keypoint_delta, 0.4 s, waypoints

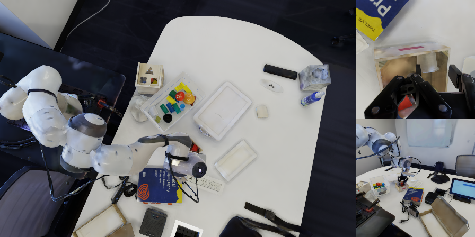R 3 1337 78, -24 93 27, -62 -37 70, 49. Camera 1423, 0 98 19, 100 0 0

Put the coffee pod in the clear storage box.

R504503506500501499491496501
